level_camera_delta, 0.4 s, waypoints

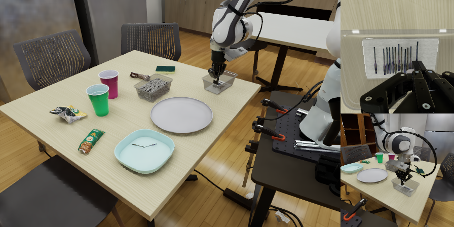R 226 543 1043, 0 100 -2, -69 -2 -73, 3. Camera 583, 0 58 82, 100 1 0

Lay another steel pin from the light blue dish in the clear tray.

R492514508502501500497
